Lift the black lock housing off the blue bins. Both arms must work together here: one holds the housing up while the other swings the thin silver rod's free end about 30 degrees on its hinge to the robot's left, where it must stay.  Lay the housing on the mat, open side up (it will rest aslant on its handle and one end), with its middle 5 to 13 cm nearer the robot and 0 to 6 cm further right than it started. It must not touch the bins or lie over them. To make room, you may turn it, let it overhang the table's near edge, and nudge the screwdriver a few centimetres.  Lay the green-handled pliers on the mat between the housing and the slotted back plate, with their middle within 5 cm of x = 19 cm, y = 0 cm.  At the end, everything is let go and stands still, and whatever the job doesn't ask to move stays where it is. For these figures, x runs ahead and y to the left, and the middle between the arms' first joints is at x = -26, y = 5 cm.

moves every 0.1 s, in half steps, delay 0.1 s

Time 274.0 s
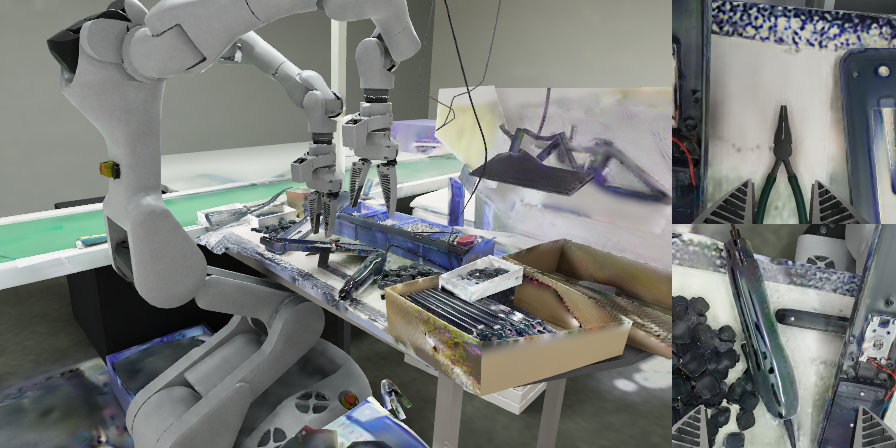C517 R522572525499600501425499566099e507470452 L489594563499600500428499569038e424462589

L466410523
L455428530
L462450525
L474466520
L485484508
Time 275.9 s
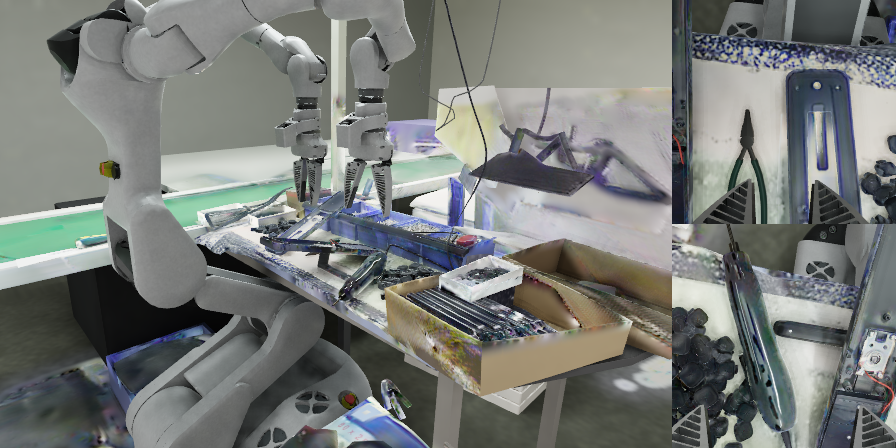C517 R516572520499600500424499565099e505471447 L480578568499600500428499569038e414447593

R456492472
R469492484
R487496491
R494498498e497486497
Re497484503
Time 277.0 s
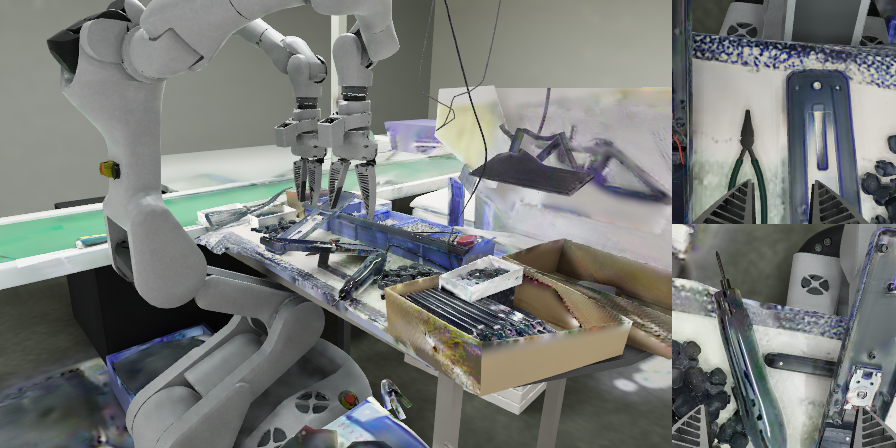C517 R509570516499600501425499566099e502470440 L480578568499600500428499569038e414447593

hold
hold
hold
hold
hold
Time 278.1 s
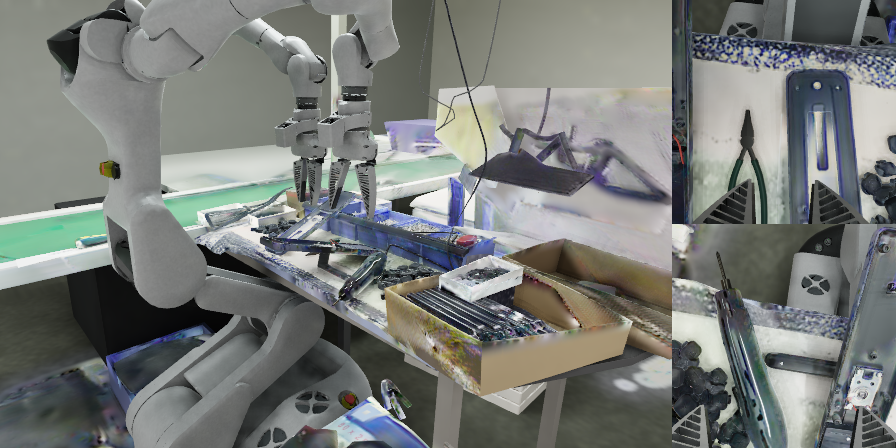C517 R509570516499600501425499566099e502470440 L480578568499600500428499569038e414447593

done
